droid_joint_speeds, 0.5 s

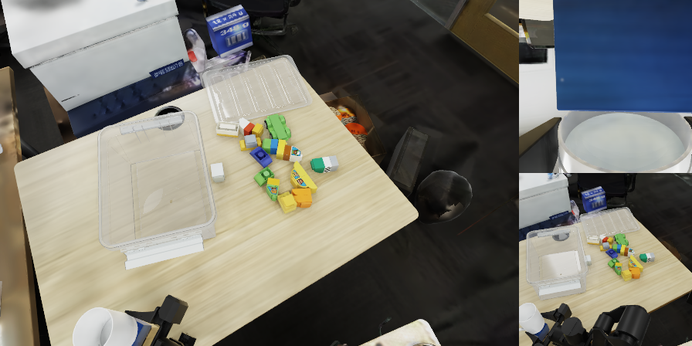R joints 44 91 6 77 -1 178, 248 242 125, 70 70 -13, -71 71 -3, 65. Camera 152 5 749, 44 -17 -88, -37 -93 0

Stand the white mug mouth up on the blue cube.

[0.02, 0.23, -0.03, 0.24, 0.04, 0.00, 0.29]
